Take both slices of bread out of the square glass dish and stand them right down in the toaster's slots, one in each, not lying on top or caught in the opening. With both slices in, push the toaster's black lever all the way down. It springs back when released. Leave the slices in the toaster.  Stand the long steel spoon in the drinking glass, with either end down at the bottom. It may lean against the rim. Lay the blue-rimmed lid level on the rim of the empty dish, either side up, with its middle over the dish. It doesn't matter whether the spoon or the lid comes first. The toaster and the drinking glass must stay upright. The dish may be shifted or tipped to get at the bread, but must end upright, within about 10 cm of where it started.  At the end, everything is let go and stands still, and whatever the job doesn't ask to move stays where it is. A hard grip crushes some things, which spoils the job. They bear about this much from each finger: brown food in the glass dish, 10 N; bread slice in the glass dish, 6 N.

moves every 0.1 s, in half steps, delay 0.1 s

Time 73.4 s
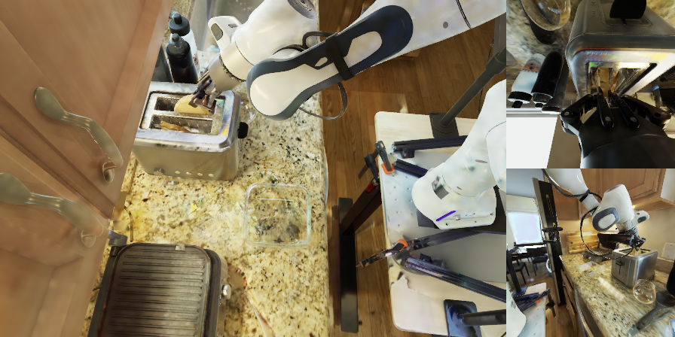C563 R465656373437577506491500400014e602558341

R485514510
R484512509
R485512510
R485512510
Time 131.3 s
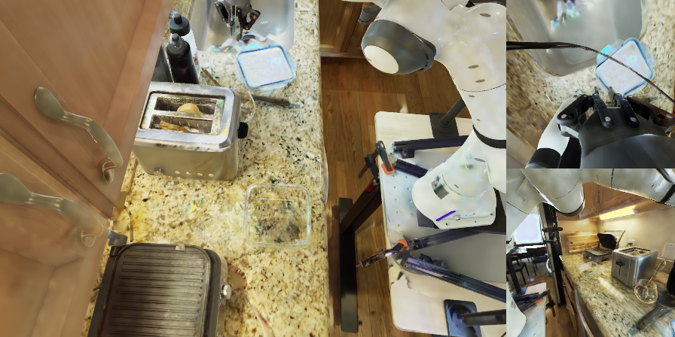C563 R489682461497600501591503460030e570594371

R498540518499488491500
R498522501495490493500
R501516497495490493500
R504520499495492493500
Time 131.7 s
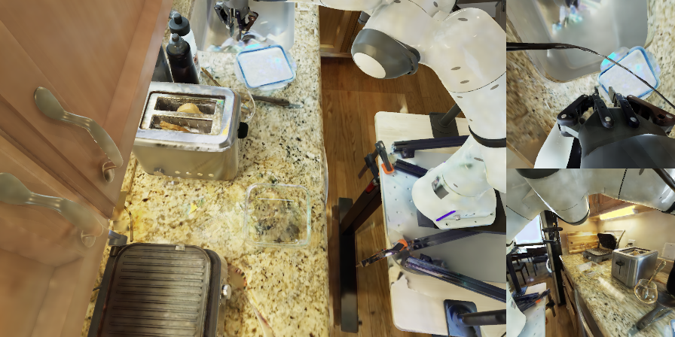C563 R488684463498600502592502462030e569600374

R504524502497492495500
R503522505
R501516504
R499506503
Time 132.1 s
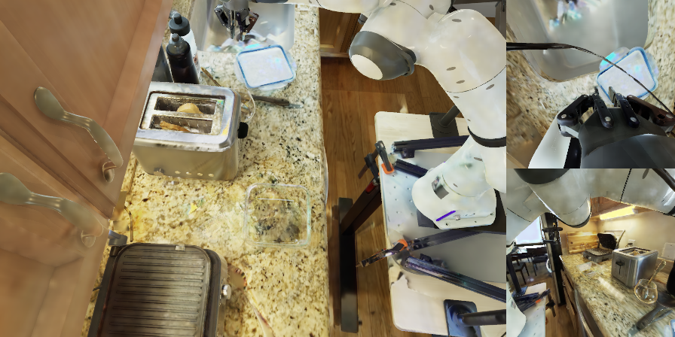C563 R489687464501600500594500465030e568602375

R497496499
R498492497
R499492496
R502496496
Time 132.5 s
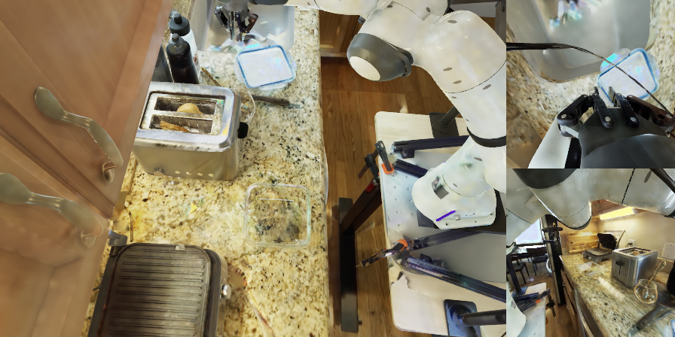C563 R488687464501600501594500465030e568603376

R504498495
R504498495
R504498495
R504498495
R504498495
R504498495
R504498495
R504498495
R502498496
R502498496
